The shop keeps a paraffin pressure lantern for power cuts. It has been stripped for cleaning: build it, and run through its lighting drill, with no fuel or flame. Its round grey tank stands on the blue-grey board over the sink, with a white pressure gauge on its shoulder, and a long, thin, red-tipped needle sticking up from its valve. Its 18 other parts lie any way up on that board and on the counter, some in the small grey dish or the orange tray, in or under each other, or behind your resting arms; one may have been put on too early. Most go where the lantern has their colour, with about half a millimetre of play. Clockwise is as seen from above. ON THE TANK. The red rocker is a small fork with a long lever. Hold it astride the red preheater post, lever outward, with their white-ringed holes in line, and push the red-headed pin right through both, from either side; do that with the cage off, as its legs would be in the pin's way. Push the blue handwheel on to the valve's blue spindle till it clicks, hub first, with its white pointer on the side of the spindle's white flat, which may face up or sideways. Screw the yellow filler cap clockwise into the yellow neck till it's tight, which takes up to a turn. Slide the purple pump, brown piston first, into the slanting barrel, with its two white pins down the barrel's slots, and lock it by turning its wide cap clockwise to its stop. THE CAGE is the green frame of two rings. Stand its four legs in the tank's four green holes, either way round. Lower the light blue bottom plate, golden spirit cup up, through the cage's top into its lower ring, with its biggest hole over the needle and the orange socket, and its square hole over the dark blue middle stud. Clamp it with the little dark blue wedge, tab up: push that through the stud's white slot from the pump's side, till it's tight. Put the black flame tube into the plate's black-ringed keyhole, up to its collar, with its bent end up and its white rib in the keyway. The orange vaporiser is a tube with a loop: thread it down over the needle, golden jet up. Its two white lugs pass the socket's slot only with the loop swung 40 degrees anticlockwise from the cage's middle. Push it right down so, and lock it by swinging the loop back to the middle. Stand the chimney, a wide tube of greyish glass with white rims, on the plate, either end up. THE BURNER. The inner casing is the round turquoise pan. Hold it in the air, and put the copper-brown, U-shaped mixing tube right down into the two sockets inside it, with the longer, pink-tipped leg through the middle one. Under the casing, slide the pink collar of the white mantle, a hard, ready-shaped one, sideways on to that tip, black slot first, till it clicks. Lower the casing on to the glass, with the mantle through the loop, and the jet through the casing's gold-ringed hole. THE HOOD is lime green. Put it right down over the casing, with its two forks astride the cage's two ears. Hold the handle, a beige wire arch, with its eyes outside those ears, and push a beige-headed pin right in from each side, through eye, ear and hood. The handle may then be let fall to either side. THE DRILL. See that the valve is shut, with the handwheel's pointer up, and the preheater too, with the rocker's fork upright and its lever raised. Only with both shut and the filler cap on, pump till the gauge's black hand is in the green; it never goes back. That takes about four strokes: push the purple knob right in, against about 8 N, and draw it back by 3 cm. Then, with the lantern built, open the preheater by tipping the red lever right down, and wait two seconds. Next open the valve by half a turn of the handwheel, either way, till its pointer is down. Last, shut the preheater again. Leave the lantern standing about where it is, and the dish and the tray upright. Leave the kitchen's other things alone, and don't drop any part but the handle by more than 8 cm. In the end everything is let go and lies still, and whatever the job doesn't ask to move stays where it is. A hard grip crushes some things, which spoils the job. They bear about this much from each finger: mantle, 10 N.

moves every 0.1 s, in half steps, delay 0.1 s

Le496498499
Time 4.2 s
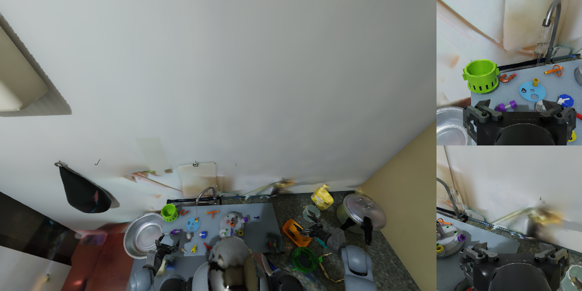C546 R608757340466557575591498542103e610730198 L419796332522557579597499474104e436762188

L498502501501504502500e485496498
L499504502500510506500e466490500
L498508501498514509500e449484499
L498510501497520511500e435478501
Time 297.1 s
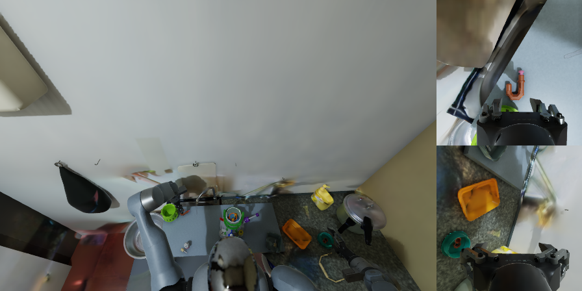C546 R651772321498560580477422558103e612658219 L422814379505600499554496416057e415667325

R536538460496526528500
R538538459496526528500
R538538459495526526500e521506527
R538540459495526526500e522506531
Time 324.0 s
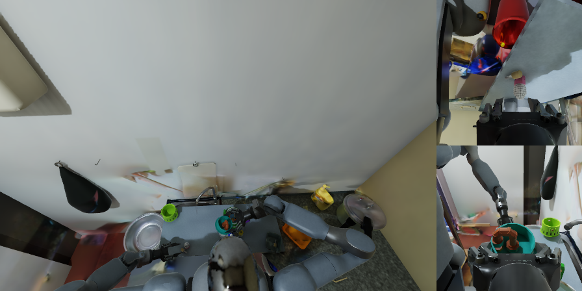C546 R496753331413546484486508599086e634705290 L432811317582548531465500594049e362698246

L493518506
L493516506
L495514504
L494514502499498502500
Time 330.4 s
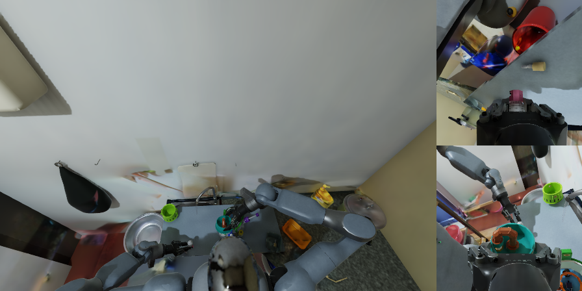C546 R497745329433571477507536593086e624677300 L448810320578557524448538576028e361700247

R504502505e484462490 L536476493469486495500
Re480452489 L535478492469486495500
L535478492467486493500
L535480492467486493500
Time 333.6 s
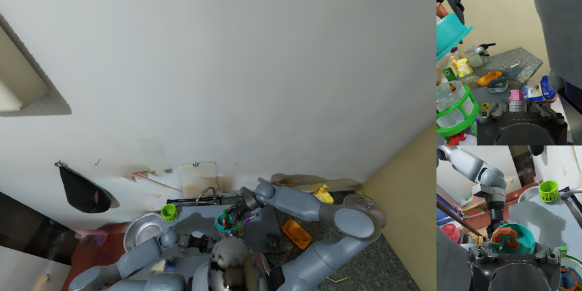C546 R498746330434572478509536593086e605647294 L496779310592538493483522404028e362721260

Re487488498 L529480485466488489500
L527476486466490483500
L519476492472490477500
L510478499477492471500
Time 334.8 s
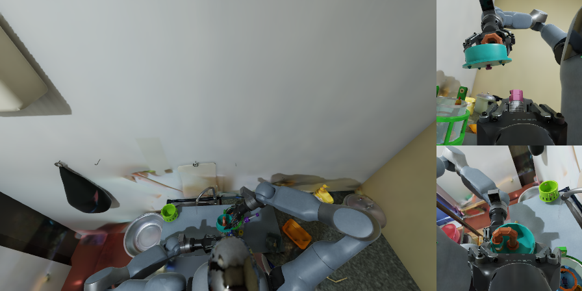C546 R498746330434572478509536593086e604645293 L502760313597477502497479402028e366737261

L500478506485494465500
L500478506483496465500
L501478504483496465500e532568474
L501478504484494467500e537572464
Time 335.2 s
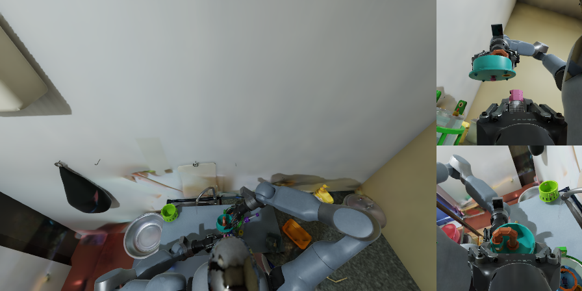C546 R498746330434572478509536593086e604645293 L502753315586450510494470405028e371749261

L500484513490496480500
L500492515495498491500
L500494515
L501494510e512518486
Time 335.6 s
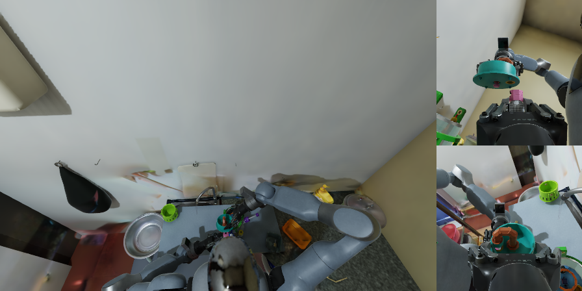C546 R498746330434572478509536593086e604645293 L502750318581443515493465406028e375756257

L499492511e513520481
L500498506499500496500
L501498504
L501498504
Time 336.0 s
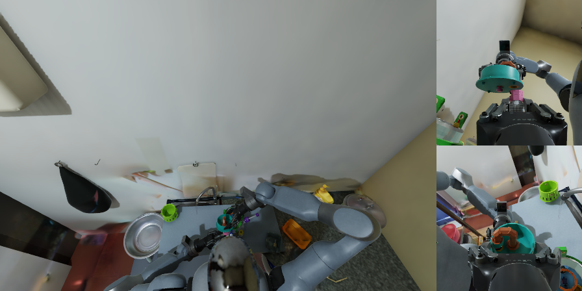C546 R498746330434572478509536593086e604645293 L502749320580442515493466406028e377759256

L502496506
L501498504e511514486
Le511514486
L501502496
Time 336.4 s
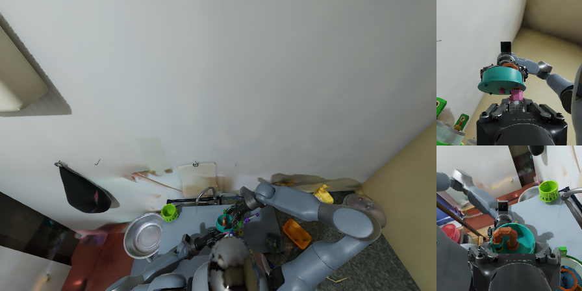C546 R498746330434572478509536593086e604645293 L502748322580442515493466406028e378760255

L503502495
L503502495
L501502496
hold
hold
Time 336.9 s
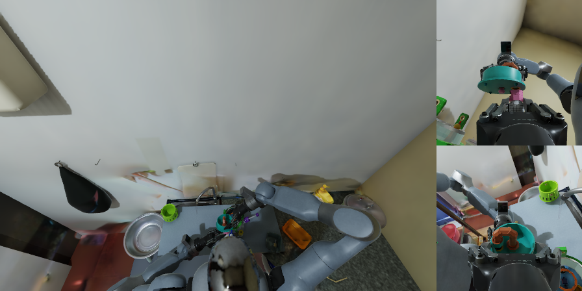C546 R498746330434572478509536593086e604645293 L502748321580442515493466406028e378761254

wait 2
L499498504
L498498507500498500500
L497496511
L496496514501496502500
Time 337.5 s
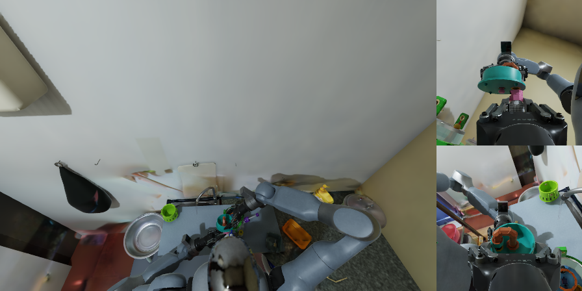C546 R498746330434572478509536593086e604645293 L502748322580442515493465406028e378761254

L497498509e502502491
L497498503e503502491
hold
hold
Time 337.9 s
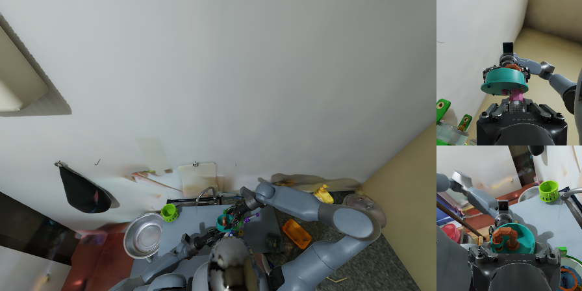C546 R498746330434572478509536593086e604645293 L501748323580443517495466406028e378761253

hold
L501498504
L502498508
L502498512
L500500515
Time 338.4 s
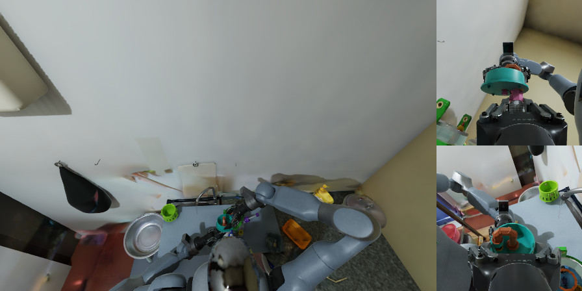C546 R498746330434572478509536593086e604645293 L502748323580442517494465406028e379762253

L499500511
L498500507e505506494
L498500507e505504494
L499502502
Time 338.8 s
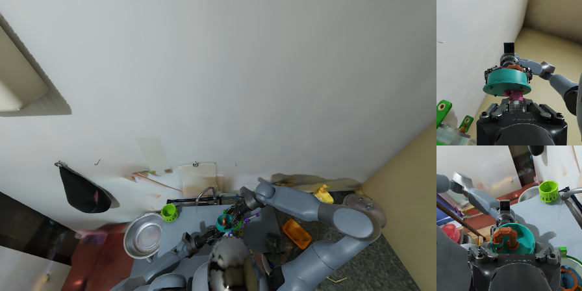C546 R497745330434572478508536593086e604645293 L502748325580442516494466406028e379763253

hold
hold
L500502506
L498504509
L499504511
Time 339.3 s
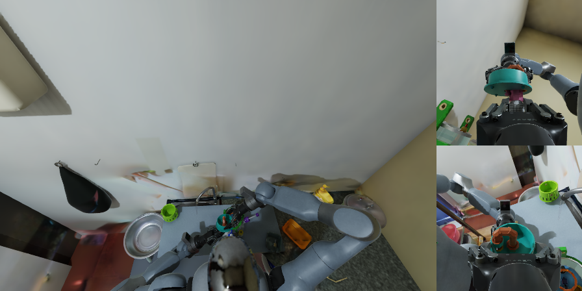C546 R497745330434572478508536593086e604645293 L502748325580443517495465406028e380763253

L502502512
L502504514
L500504515
L502502512
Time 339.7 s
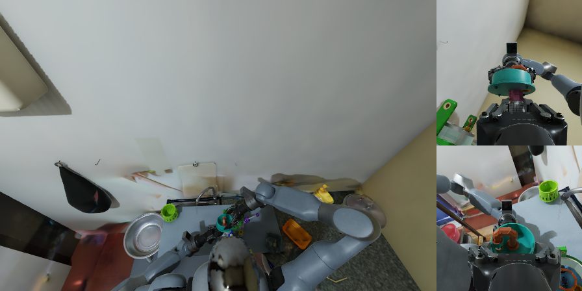C546 R498746330434572478509536593086e604645293 L502749327580442517495465406028e381764254

L502504512
L500504515
L501504516
L500504513
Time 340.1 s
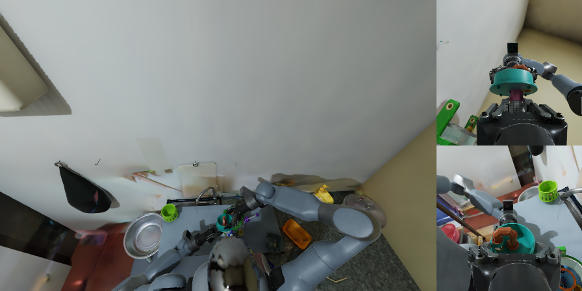C546 R498746331434572479509536593086e604645293 L502750328580442516494466406028e381765255

L500502508
L501500504
L501500504
L499500504
L499500504
L501500504
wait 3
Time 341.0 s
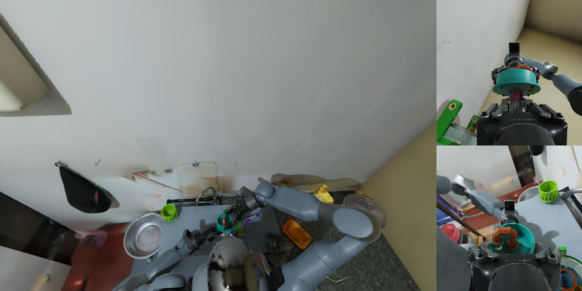C546 R498746331434572479509536593086e604645293 L502750329580442516494466406028e382765255

hold
L500500500
L501500498
L501500498500500500512
L501500498500500500512
L501500496499500498508
L501498496
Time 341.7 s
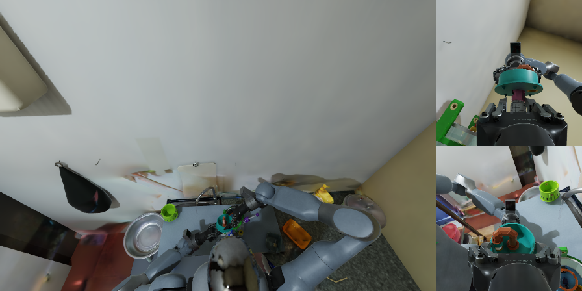C546 R497746330434572478508536593086e604645293 L502750330580443517495465406038e382765255

L500500494
L500500494
hold
L473502494
